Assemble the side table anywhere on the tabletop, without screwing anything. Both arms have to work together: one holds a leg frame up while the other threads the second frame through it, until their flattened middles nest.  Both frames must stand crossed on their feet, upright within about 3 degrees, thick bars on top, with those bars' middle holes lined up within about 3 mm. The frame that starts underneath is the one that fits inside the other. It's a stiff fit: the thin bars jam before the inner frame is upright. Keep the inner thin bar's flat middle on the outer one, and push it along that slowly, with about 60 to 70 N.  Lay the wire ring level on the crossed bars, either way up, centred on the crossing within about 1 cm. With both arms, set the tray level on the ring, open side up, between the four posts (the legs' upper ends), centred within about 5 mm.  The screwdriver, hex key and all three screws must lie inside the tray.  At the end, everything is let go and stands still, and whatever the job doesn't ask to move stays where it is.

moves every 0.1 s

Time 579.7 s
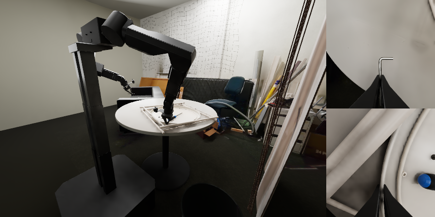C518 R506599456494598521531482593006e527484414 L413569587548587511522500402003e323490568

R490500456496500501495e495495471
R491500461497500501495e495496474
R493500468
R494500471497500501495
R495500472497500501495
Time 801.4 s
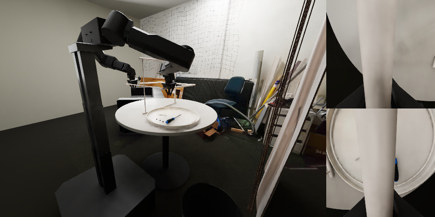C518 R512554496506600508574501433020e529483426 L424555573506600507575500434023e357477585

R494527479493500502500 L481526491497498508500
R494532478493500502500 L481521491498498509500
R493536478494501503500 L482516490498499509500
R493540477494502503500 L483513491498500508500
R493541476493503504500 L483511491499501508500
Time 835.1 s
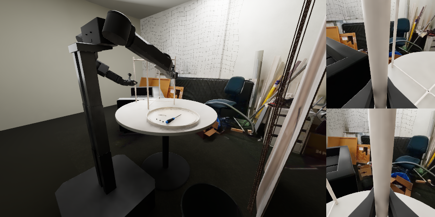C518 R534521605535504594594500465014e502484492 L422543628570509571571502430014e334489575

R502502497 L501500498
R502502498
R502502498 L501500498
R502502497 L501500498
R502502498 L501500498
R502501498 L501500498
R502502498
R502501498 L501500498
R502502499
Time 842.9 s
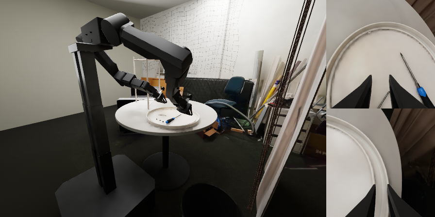C518 R551584459564571531556486418018e521490399 L507579525573566516548467419027e410519548

R505528497 L499536510501497504500
R498515505 L494523507501497504500
R500503504 L501504499
R499502504 L503499495
R499502504 L504499495
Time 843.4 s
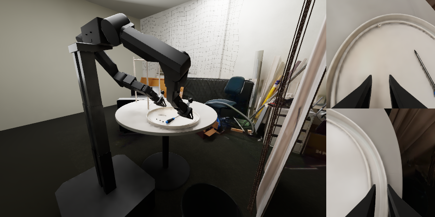C518 R552589458564571529555485418018e520493401 L505587529570569519552469420027e410520546

R499502504 L504499496
R499501504 L503499496
R500501504
R500500503
hold
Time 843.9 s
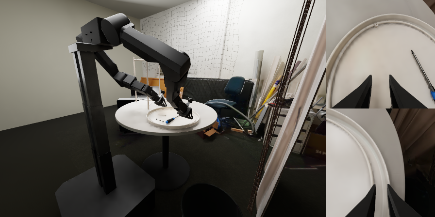C518 R551589459564571530554486417018e520494401 L506587527570569518551469420027e411520546

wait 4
R499502502502500501500
R497505503504500502500
R497505502504501502500
R494508499503501503500
R493508500504500504500
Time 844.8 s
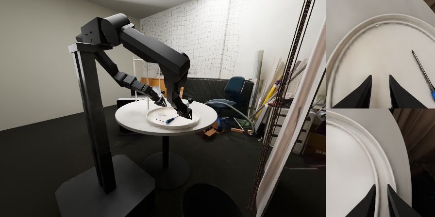C518 R550590461561571535554494416018e520495401 L506587527570569518551469420027e411520545

R495508500503500503500
R497508498502500502500
R496509498502500502500
R496508498
R497509497
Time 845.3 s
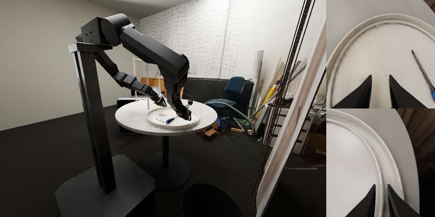C518 R549593462559571538554499416018e519496401 L506587527570569518551469420027e411520545

R498510499
R498510498500500501500
R497510497
R498510495
R498509496
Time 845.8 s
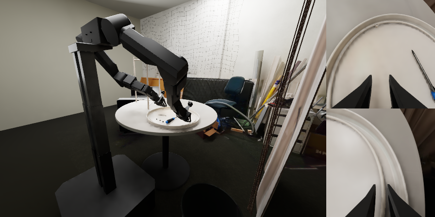C518 R549596462559571538554500416018e518499402 L506587527570569518551469420027e411520545

R498509497
R498510497
R498508497
R497509496
R497509497
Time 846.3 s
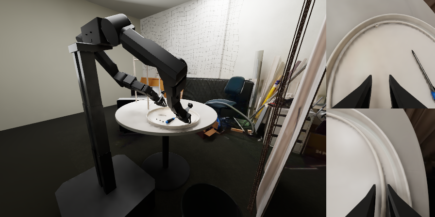C518 R549599463559571538554501416018e517500403 L506587527570569518551469420027e411520545

R497511497
R497511497
R498510496
R498510495
R497509495
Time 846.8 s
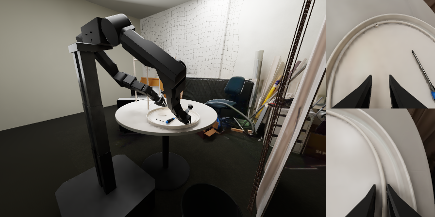C518 R550601463559571539554501416018e517502404 L506587527570569518551469420027e411520545

R500500500500500500500
R500500500
R499499500
hold
R499499500500500500482
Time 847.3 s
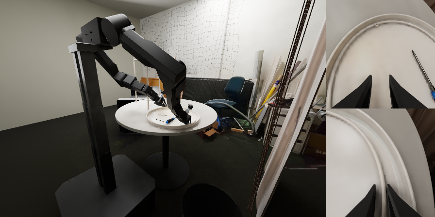C518 R550601463560570539554501416013e517502405 L506587527570569518551469420027e411520545

R499500500500500500482
R499500500500499500492
R499500500500499500493
R499500500500499500493
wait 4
R499491500498500499493
R499482500497500497493
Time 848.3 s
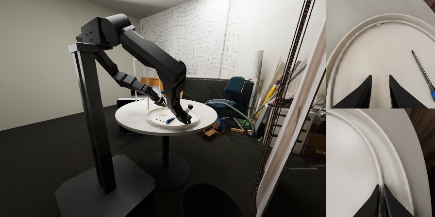C518 R550601462560571536553498415007e517502404 L506587527570569518551469420027e411520545

R499475502496499497493
R502468503496498496493
R509472496498498496494
R510480488499498497494
R514487479499499497494
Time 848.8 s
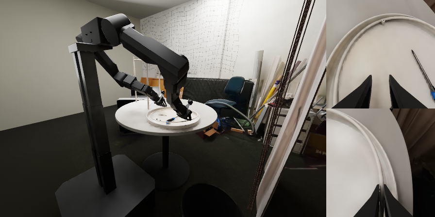C518 R551592460563571533553493415006e519496401 L506587527570569518551469420027e411520545

R515490475499498498494
R514493471498499498494
R513496470497500498494
R507499475497500499494
R506504480499500500494
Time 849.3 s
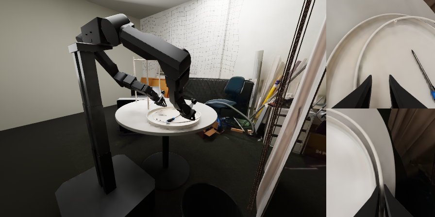C518 R555589453563570535554493416006e519491396 L506587527570569518551469420027e411520545

R506507484501499501494
R505508483500500501494
R505507485500501501494
R503507490501501501494
R503506492501501501494
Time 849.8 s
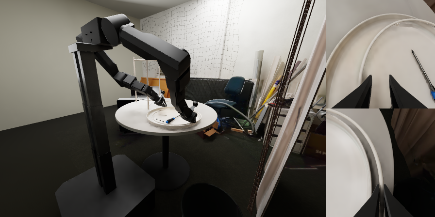C518 R556593450560570538555498416006e519492395 L506587527570569518551469420027e411520545

R502507494501501501494
R501507496502501501494
R500506498502501501494
R500505499
R500503499
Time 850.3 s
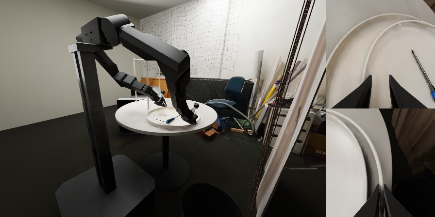C518 R556595449559571539554501416006e518493395 L506587527570569518551469420027e411520545

hold
hold
R499502499
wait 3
L495506506504499502500
L491513511507498504500
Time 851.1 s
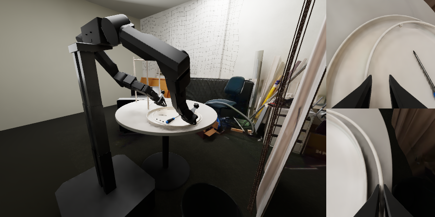C518 R556595449559570539554501416006e518493395 L506588529570569521552472419027e411520545

L491513508505499504500
L493515503503500504500
L495515501502500503500
L495517501502499502500
L495514500
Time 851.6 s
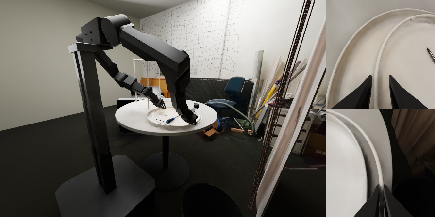C518 R556595449559570539554501416006e518493395 L504593531567570526554478419027e412521543

L496512499
L499510499
L500510498
L499511498
L497512498
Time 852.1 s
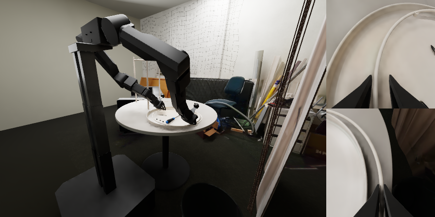C518 R556595449559570539554501416006e518493395 L504597531567570526554478419027e413522541

L497509499
L497505499
L498503499
L499502498501501501473
L499502499501501501473
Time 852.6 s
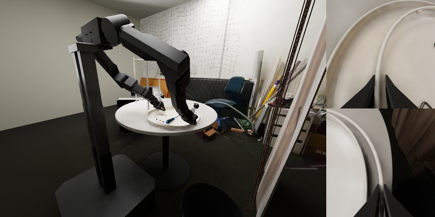C518 R556595449560570539554501416006e518493395 L504598531566570527555479419011e413522540

L499502499500500501485
L500500497500501500494
L500500497500501500494
L500500497500501500494
L500501497
L500500497
L500500497
L500501498
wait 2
L500500498
L500500497
R500499500500500500514 L500500498
R500499500500499500514
R501500500500500500512
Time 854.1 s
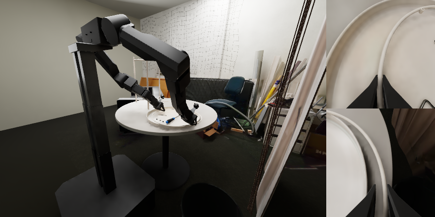C518 R556595449559571539554501416018e518493395 L503599530566570526553480418007e414522540

R503498500 L500499504
R502498501 L500499504
R502498500 L500499503
R502498500 L500499503
R504502502502499502500 L501499504
R507506504504498504500 L501499503
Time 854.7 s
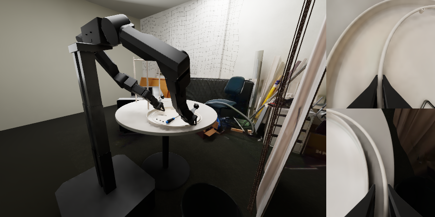C518 R556596449558571540555503416019e518493395 L503599530566570527554480418007e414523540

R509508504505498504500 L501499502
R510509505505499503500 L501498501
R509505503
R508500501
R506497502500500499481
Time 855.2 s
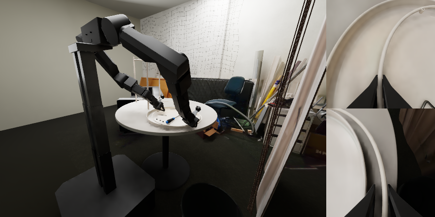C518 R557600450552572546557511418015e518495397 L503599531566571527555480419007e414523540

R506496502500500499481
R505496503501500499490
R503497502501500499490
R503498502500500500490
R502498502
R502498501
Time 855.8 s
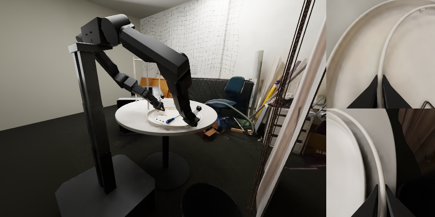C518 R558599450553572545556511418010e518495397 L503599531566570527555480419007e413523540

R501498501
R501499500
R501499500
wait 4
R501488500 L500489499500499500494
R501476500500501499491 L500477499
R501458500501502500492 L502459500499498499494
R499447500502503501492 L505445503499498498494
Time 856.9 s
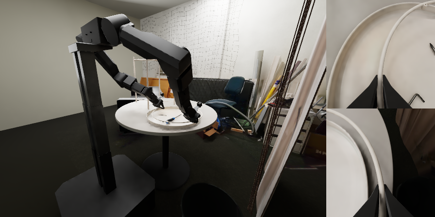C518 R559589450555572543554509416007e519488393 L502591529563572528557481420007e413521543

R499441502502503500493 L509436506500500496494
R495442503502502501494 L510436509500501497494
R493443505502502502494 L508437511
R492442504 L508437511500502497494
R490443505501502501494 L505437512500502497494
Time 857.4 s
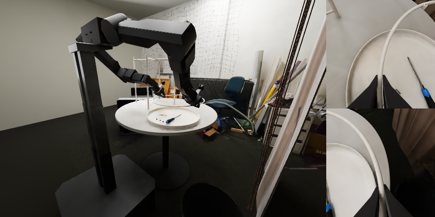C518 R559562450557571541550509414006e519469383 L504563531564572526555480419007e414509555

R488443507 L503437514501502497494
R488443506502501501494 L502437512
R489442505 L502436511
R489443505501501501494 L501437510500500498494
R489443506 L500437511
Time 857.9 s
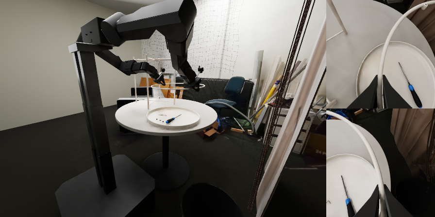C518 R557535452558571539548509413006e516454376 L504536535564573524553480418007e417492564

R489442507 L500436512501500497494e501464516
R489442507502500501494 L500437512500500497494e500464515
R490442509 L500438513500500497494
R490444510 L499437515
R493444515 L499437518501498497494
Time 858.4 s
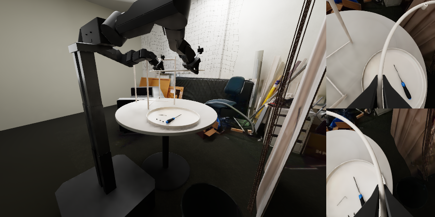C518 R554510454558572538546510412006e510445370 L503512538565573523552480417007e418475570

R496445519502497500494 L498438520501497497494
R498449526502497500494 L499441526502496497494
R500452531502498500494 L499444532502496497494
R502457539503496500494 L498450537501495498494
R505459542503495500494 L500453537500494498494
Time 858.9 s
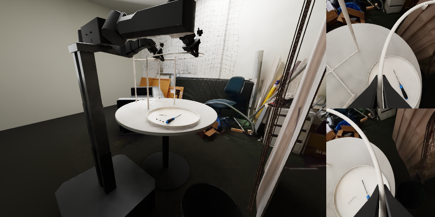C518 R555482466557572540550508414006e515452376 L502484549566571525553480418007e413454576

R510465545503495501494 L503458539500493498494
R514469548502494502494 L503462540500492499494
R517477549501494502494 L505470541499492500494
R521479550501495502494 L509471542500492499494
R516484552500496502494 L507476546499493500494
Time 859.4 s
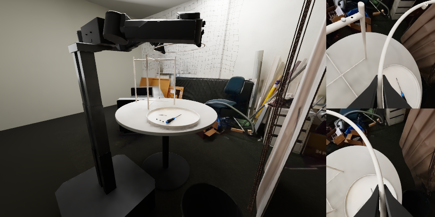C518 R563467485555570546556510418006e526455393 L504470563564571530559480422007e409442577

R511486555500496502494 L504477551499494499494
R502492559499495502494 L495482554499493499494e483493506
R499495559499495502494e511484552 L489487553499492500494
R493499560499494502494e508483551 L483490552500492499494
R489499559499494502494 L479491551500492499494
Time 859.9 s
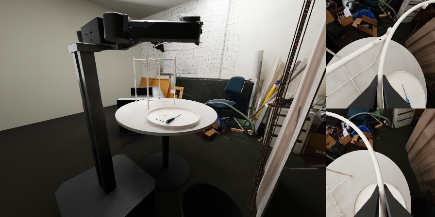C518 R566459513551570550561511422006e532450419 L501463587561571534565480426007e400438580

R484504560499493502494 L473493550500492499494
R481506560498493501494 L469495549500491499494
R477507558498493501494 L465495547500491499494
R475507557498493501494 L463495545500491499494
R471506556498492501494e493490547 L459495543500491499494
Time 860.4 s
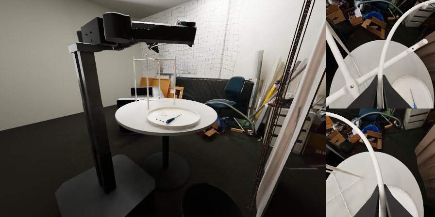C518 R558459539546570555569511428006e532448442 L486463606557572540572479434007e386439584

R469505554498492501494e490489546 L457494541501491499494
R465504551498493501494 L455494540501491499494
R463505551499493501494 L454494540501492499494
R460506549498494501494 L453496540501493499494
R457507547498495501494 L452496540501493499494e462507502
